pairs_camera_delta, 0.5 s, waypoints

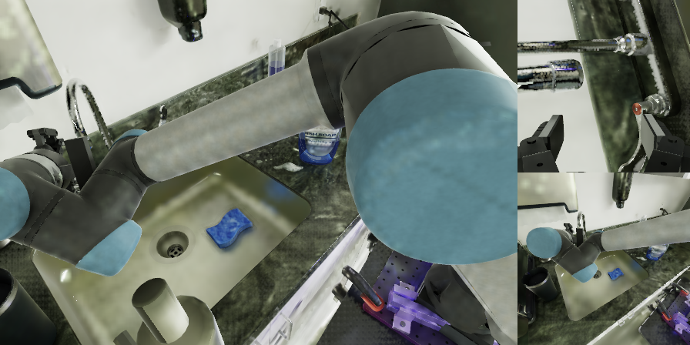R -366 -21 587, -29 -20 94, 17 95 25, 57. Camera 576, -1 -72 -69

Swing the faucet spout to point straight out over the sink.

position x=+12 y=+1 z=+2 rotation rx=+0.0 ry=-3.0 rz=-3.1 grip=+1
